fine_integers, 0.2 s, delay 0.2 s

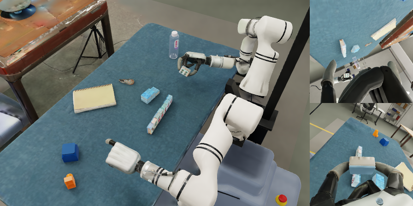R 329 -176 187, 5 95 -31, 91 9 42, 44, tips 19 95 124, 12 135 138, -7 84 84, -21 82 75, -38 86 70. L 328 350 206, 47 -70 -54, 86 23 45, 101, tips 28 66 142, 32 156 142, 37 80 84, 47 79 68, 61 80 57. Camera -64 765 1093, 34 -57 -75, -86 -50 -1
32865,-17584,18687,-11901,-17939,-13423,4449,1881,9495,12437,1174,13484,13837,-658,8419,8446,-2115,8245,7483,-3795,8600,7044,32799,35011,20642,14986,15476,-2426,10100,2760,6597,14249,3247,15583,14152,3719,8032,8352,4673,7913,6754,6080,7980,5672

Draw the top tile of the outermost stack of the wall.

31313,-17925,19272,-10629,-17149,-14347,2531,1880,9467,12472,1172,13457,13836,-658,8419,8446,-2115,8245,7482,-3795,8600,7044,32799,35012,20642,14986,15476,-2426,10100,2759,6597,14249,3247,15583,14152,3719,8032,8352,4673,7913,6754,6079,7980,5671
